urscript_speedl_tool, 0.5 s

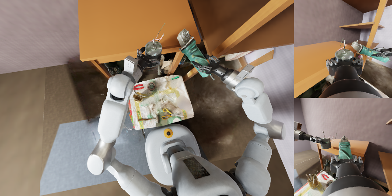R 290 501 346, -68 22 70, 72 -1 70, 67. L 41 466 366, 50 31 81, 85 0 -53, 92. Camera 1022, 0 98 21, 100 0 0

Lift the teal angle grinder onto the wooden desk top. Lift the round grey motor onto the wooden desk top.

speedl(in_tool([0.059, 0.037, 0.045, -0.09, 0.00, 0.03]), a=5) # right
rq_move(189) # right
speedl(in_tool([0.041, -0.027, 0.013, 0.06, 0.00, -0.02]), a=5) # left
rq_move(128) # left
